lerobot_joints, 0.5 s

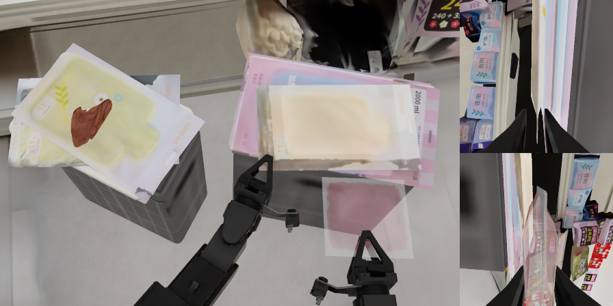R joints 7 36 44 -99 64 -16 40, 347 -199 532, 99 4 -12, 12 0 99, 26. L joints 18 2 -39 45 -78 30 -9, 511 -24 476, 92 -38 1, 1 -1 -100, 17. Camera 109 37 1542, 37 1 -93, 3 -100 0
{"right_j1.pos": 7.3, "right_j2.pos": 36.3, "right_j3.pos": 44.4, "right_j4.pos": -99.1, "right_j5.pos": 63.8, "right_j6.pos": -16.4, "right_j7.pos": 40.4, "right_grip.pos": 26, "left_j1.pos": 18.0, "left_j2.pos": 1.8, "left_j3.pos": -38.9, "left_j4.pos": 44.7, "left_j5.pos": -78.2, "left_j6.pos": 30.2, "left_j7.pos": -9.1, "left_grip.pos": 17}

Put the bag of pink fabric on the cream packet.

{"right_j1.pos": 7.1, "right_j2.pos": 36.2, "right_j3.pos": 44.5, "right_j4.pos": -99.1, "right_j5.pos": 63.9, "right_j6.pos": -16.4, "right_j7.pos": 40.2, "right_grip.pos": 23, "left_j1.pos": 17.4, "left_j2.pos": 1.4, "left_j3.pos": -39.0, "left_j4.pos": 45.7, "left_j5.pos": -78.1, "left_j6.pos": 29.4, "left_j7.pos": -8.8, "left_grip.pos": 20}
